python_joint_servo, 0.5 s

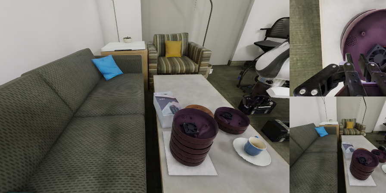R joints -13 76 -1 -75 14 152 -15, 649 -159 116, 2 9 -100, 21 97 9, 18. Camera 264 472 547, 82 -13 -55, -17 -98 -3
arm.servo_j([-0.234, 1.321, -0.020, -1.311, 0.250, 2.658, -0.269])
arm.gripper.move(0.018)

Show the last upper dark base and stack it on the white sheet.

arm.servo_j([-0.241, 1.418, -0.036, -1.171, 0.222, 2.601, -0.281])
